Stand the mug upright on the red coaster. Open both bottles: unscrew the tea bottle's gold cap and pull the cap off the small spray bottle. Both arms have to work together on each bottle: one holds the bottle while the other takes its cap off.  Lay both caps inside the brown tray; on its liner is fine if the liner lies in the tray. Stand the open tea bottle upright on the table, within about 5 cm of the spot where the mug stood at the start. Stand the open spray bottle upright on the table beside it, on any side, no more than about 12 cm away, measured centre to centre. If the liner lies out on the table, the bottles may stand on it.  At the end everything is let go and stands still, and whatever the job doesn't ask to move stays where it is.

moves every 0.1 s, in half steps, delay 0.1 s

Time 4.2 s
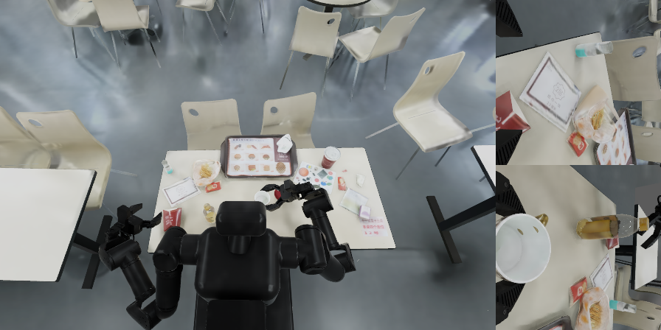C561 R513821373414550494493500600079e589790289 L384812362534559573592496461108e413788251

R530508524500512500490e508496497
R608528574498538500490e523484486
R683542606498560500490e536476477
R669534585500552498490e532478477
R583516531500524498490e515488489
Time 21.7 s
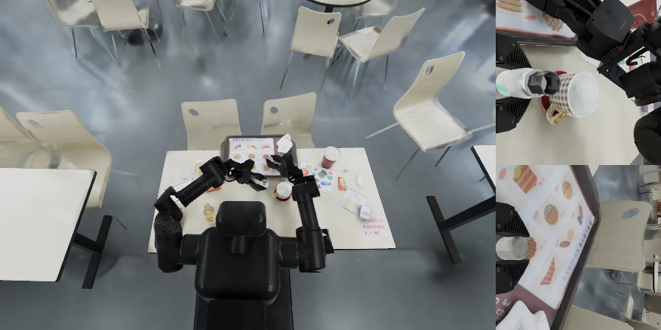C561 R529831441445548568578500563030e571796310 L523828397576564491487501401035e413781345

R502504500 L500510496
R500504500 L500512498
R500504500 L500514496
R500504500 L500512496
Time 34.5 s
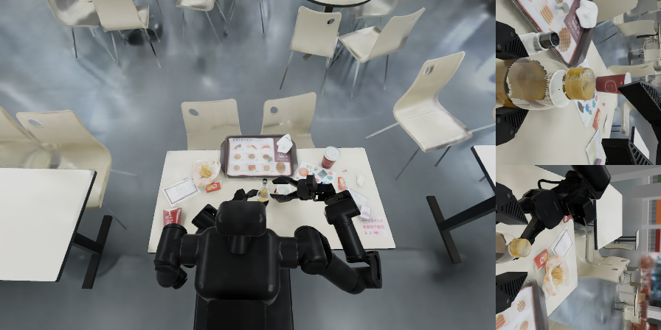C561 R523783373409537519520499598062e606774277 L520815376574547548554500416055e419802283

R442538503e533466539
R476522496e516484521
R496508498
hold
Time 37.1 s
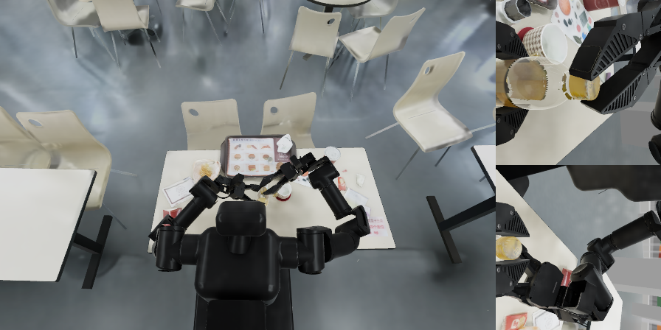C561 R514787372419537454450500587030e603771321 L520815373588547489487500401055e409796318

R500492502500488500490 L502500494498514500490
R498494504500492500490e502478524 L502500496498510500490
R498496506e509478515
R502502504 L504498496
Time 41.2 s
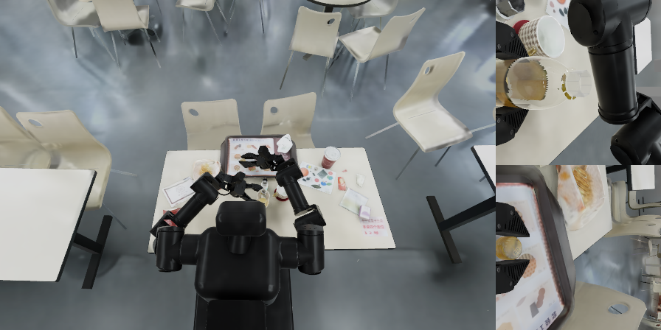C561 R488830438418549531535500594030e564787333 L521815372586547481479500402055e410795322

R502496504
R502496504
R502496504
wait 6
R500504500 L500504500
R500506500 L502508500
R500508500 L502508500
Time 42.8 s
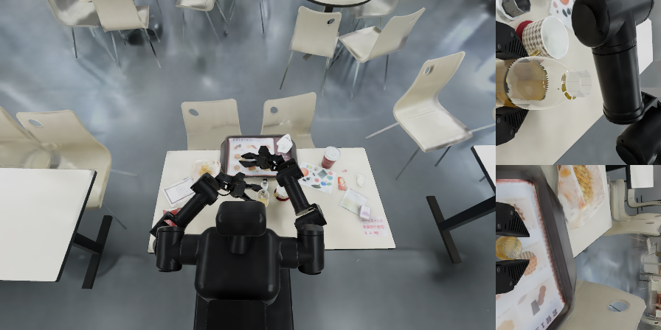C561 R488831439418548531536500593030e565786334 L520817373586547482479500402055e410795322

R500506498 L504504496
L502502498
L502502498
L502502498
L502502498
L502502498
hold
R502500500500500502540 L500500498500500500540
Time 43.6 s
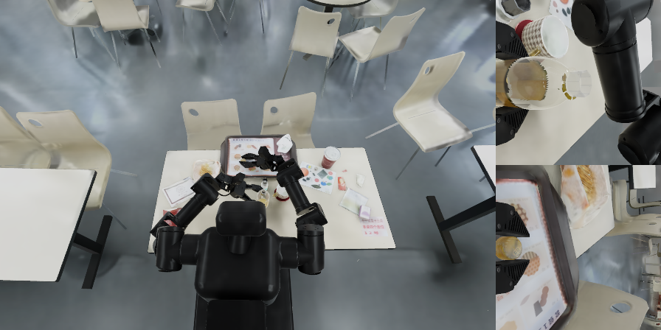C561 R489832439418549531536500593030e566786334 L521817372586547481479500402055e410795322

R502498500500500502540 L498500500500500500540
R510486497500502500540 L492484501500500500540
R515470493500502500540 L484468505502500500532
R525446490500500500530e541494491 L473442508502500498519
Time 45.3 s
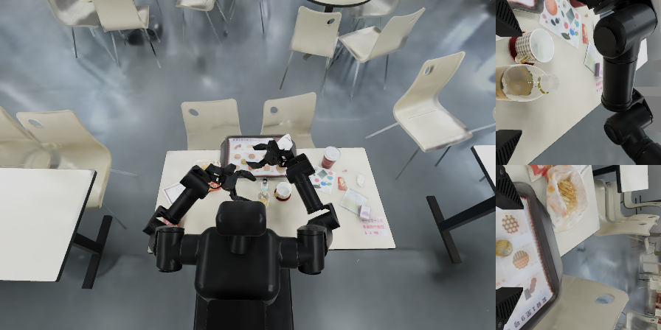C561 R498813435418548532536500593095e578784331 L511799374586547481479500402108e404791325

hold
hold
hold
hold
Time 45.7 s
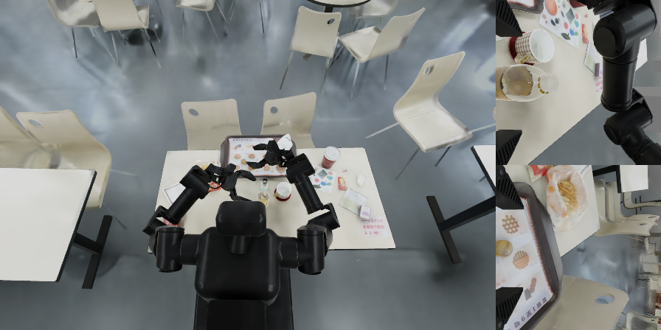C561 R498813435418548532536500593095e578784331 L511799374586547481479500402108e404791325

hold
hold
hold
hold
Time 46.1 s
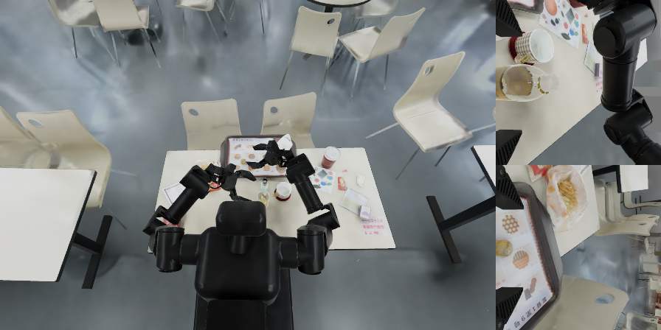C561 R498813435418548532536500593095e578784331 L511799374586547481479500402108e404791325

hold
hold
hold
hold
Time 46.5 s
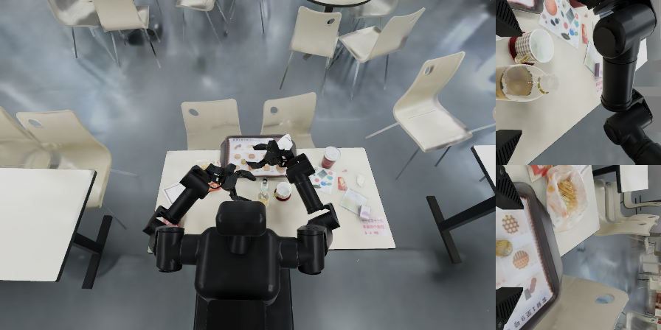C561 R498813435418548532536500593095e578784331 L511799374586547481479500402108e404791325

done
